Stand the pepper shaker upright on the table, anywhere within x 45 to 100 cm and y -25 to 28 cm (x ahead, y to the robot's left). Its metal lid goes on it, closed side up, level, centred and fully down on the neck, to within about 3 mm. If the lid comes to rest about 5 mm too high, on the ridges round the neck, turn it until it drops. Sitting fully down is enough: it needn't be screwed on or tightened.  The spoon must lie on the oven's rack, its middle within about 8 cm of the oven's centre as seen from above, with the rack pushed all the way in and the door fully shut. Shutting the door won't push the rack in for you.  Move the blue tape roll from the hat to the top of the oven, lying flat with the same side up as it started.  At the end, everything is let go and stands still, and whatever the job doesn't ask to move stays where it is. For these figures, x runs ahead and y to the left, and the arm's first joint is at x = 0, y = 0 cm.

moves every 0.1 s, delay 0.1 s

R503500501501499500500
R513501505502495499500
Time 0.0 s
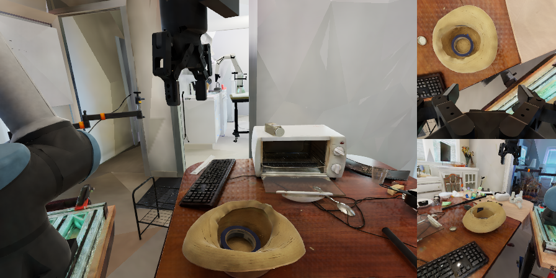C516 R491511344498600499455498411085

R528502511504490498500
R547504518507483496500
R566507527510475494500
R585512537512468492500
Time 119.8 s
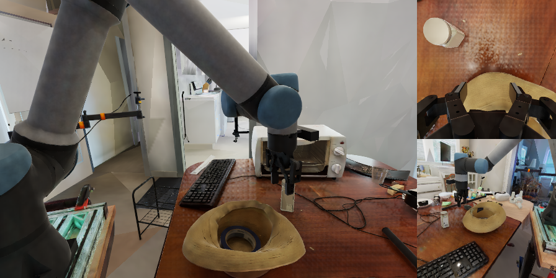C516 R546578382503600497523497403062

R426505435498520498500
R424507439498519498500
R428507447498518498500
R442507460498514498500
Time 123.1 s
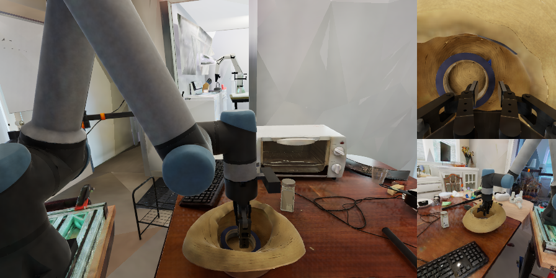C516 R516596356501600493496493400030

R499515498
R499514498
R499513498
R499512499
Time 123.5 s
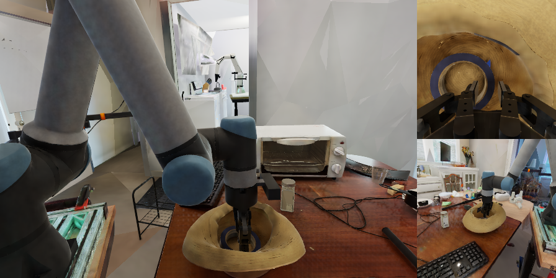C516 R516600356501600493496493400030

R499511499
R499511499
R499510499
R499509499
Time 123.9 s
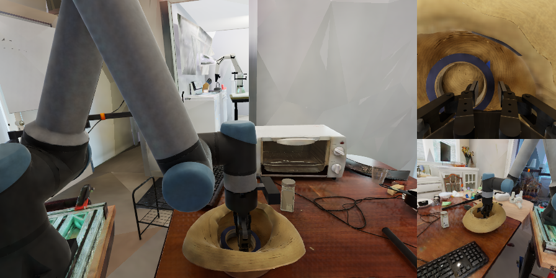C516 R515602356501600493496493400030

R499508499
R499507500
R499507500
R499506500
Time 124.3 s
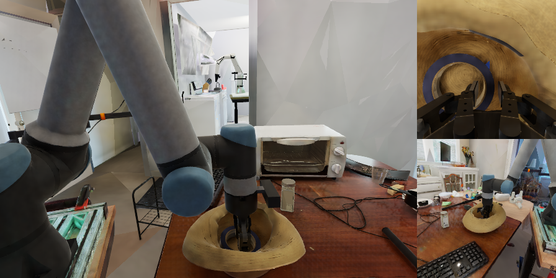C516 R515603355501600493496493400030

R499506500
R500506500
R500506500
R500506500
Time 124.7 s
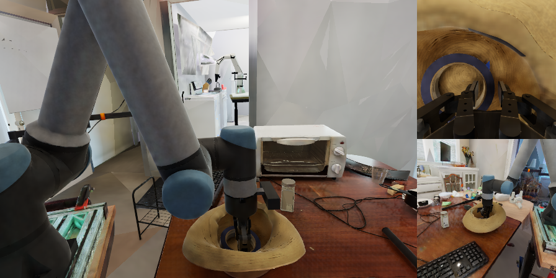C516 R515605355501600493496493400030

R500506500
R500505500
R500505500
R500505500
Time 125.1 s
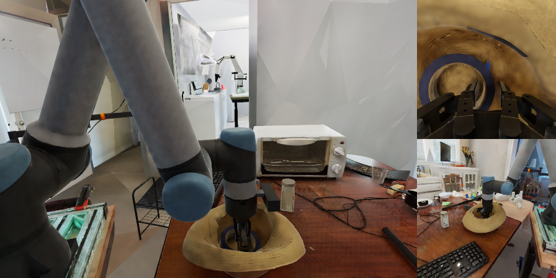C516 R515606355501600493496493400030

R500505500
R500505500
R500504500
R500503500
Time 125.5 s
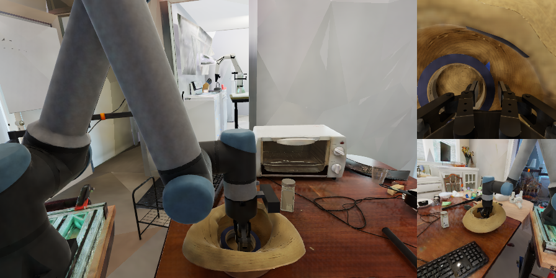C516 R515607355501600493496493400030

R500502500
hold
hold
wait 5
R500500500500500500470
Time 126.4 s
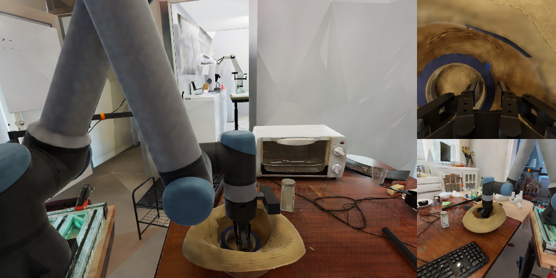C516 R515607355501600493496493400030

R500500500500500500470
R500500500500500500470
hold
R500500500500500500479
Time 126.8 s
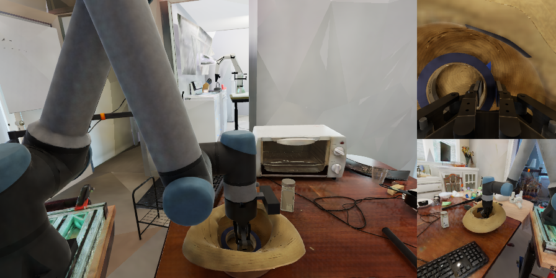C516 R515607355501600493496493400021

R500500500500500500479
R500500500500500500479
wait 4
R502494499
R504489497
R504488497
R505484496
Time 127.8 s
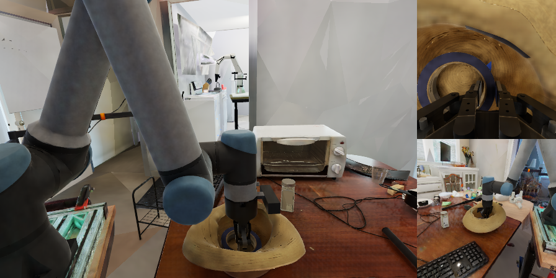C516 R515607355501600493496493400021

R506481496
R505482496
R505480496
R504478497
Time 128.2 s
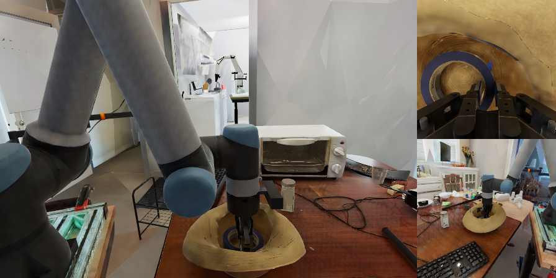C516 R516603354501600493496493400019

R504477497
R503475498
R502475498
R502474499
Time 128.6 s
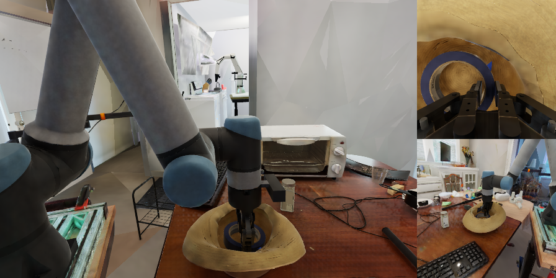C516 R517598353501600493496493400019

R501477499
R501476499
R501476500
R501475500
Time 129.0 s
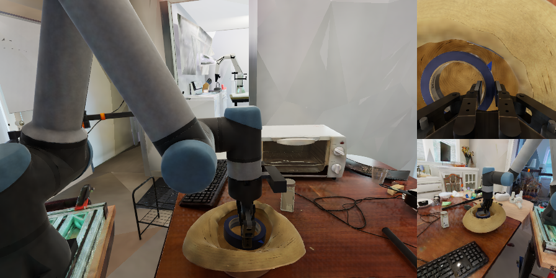C516 R517593353501600493496493400019

R501477500
R501476500
R500476499
R500475499
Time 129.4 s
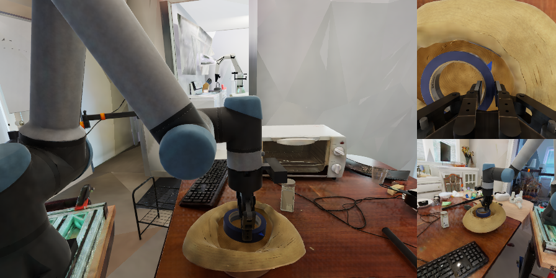C516 R517587353501600493496493400019

R500477499
R501476499
R501476500
R501475500
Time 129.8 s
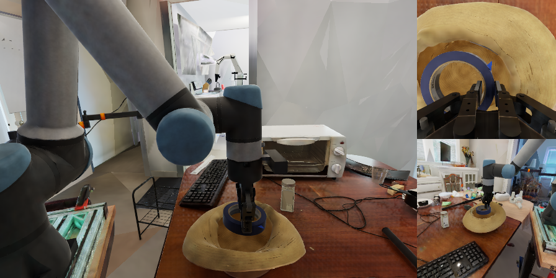C516 R517582353501600493496493400019

R501477500
R500482500
R500488500
R500492500
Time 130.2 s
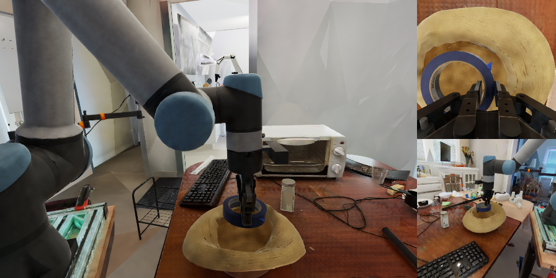C516 R517577353501600493496493400019

R501495500
R501497500
R501498500
R501498500
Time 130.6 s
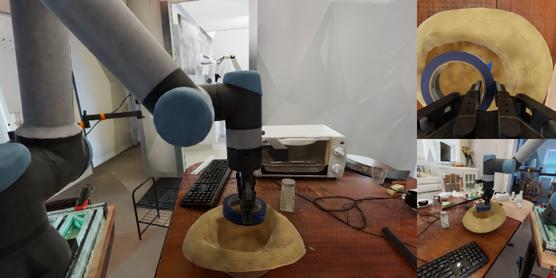C516 R517576353501600493496493400019

hold
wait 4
R502500501
R509498505
R520495511
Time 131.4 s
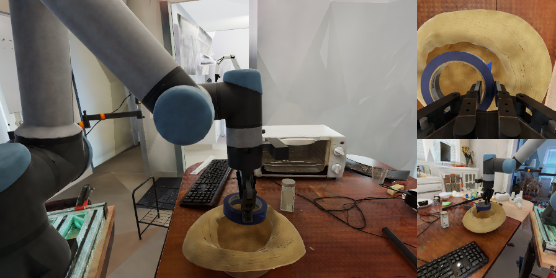C516 R517576353501600493496493400019

R534492519
R548488529
R560484540
R570481551500500499490
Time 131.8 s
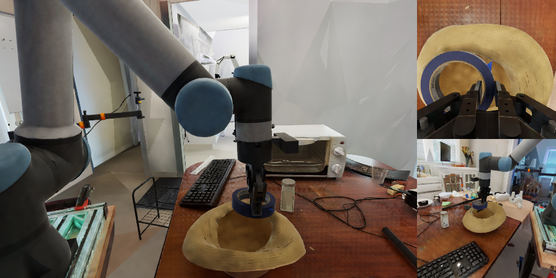C516 R523574356501600493496493400019

R578479564
R582477576
R583477588
R581476599501500499490
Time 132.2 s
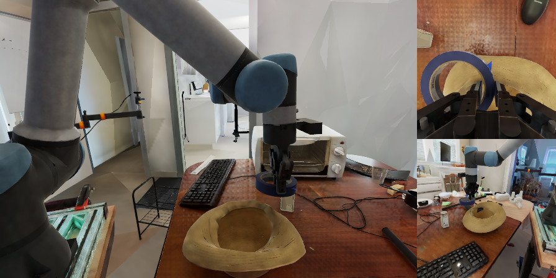C516 R543568371503600493496493400019

R560483580
R556483587
R550483596
R548482609
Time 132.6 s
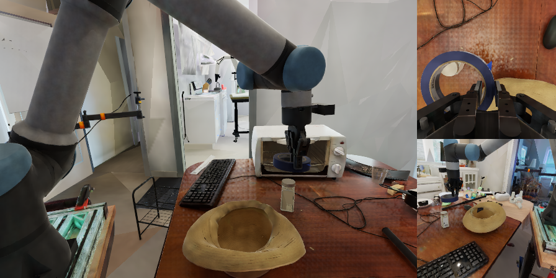C516 R561562392504600494496494400019

R543482621501500499490
R530488596
R522489599
R514490601
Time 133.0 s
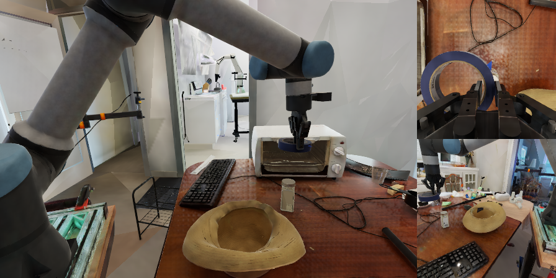C516 R572557417504600494496494400019

R507490608
R500491611501500500490
R492493608
R486495600
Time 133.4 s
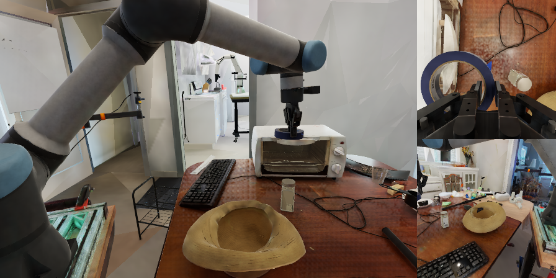C516 R575553442505600495496495400019

R482497588
R481499575
R482500559
R486502543501500500490
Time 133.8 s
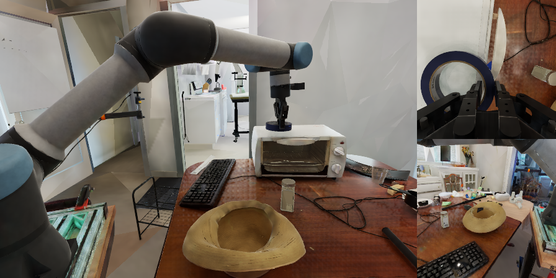C516 R571551464505600495496496400019

R490503527
R493504516
R496505508
R498505504
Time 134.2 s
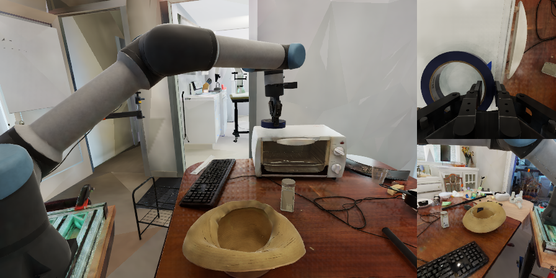C516 R569551472506600496496496400019

R499505502
R499505502
R499505502
R499504501
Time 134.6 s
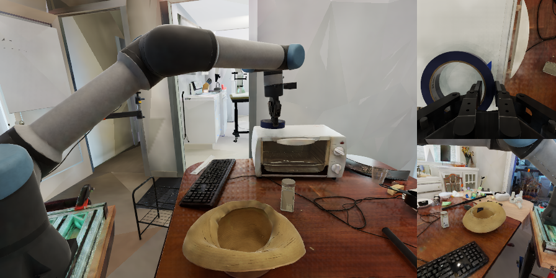C516 R568551472506600496496497400019

R500502501
hold
hold
hold
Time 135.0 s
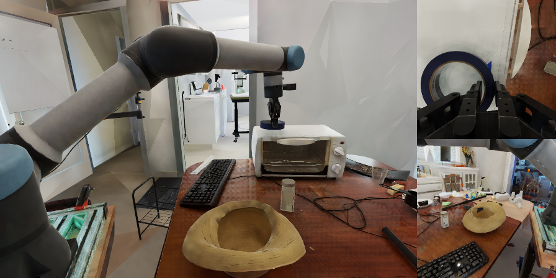C516 R568552473505600496496497400019

R500501499
R500504499
R500506499
R500507499
R500508499
R499508499
R499507499
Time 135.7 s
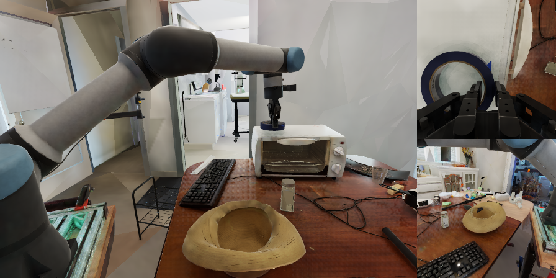C516 R568553473506600496496497400019

R499507499
R499507499
R500506499
R500506499
